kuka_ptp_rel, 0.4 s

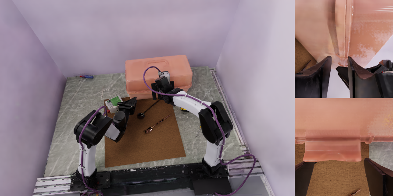R joints 28 108 76 -14 19 18, 447 -114 113, 74 3 -68, 4 -100 0, 80. L joints -33 121 37 80 -20 -91, 420 60 112, 97 -23 -5, 5 -1 100, 26. Camera -117 5 946, 55 -3 -84, -8 -100 -2

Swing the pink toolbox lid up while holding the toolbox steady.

R: PTP_REL {A1 2.24, A2 -1.17, A3 -15.62, A4 30.80, A5 5.24, A6 -6.29}
R: GRIP(78.8)
L: GRIP(26.0)
